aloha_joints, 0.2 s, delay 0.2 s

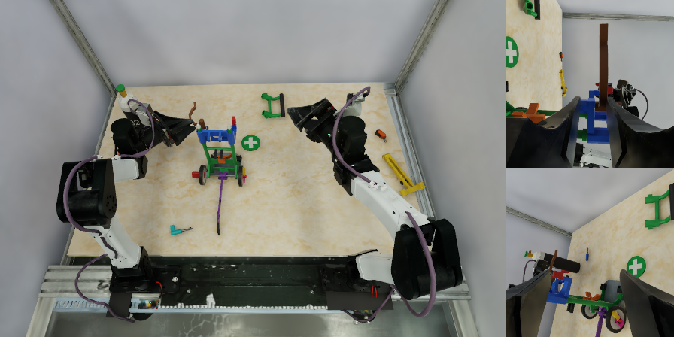R joints 16 72 44 23 -9 54, 396 -147 265, 91 41 -9, 16 -55 -82, 76. L joints 5 102 46 55 53 -89, 425 182 197, 66 -75 -3, 3 0 100, 29. Camera -158 -46 946, 49 4 -87, 1 -100 -4
[0.080, 1.784, 0.799, 0.952, 0.932, -1.558, 0.33, 0.279, 1.263, 0.771, 0.404, -0.158, 0.941, 0.86]

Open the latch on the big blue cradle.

[0.125, 1.727, 0.761, 0.968, 0.984, -1.554, 0.33, 0.279, 1.263, 0.771, 0.404, -0.158, 0.941, 0.86]
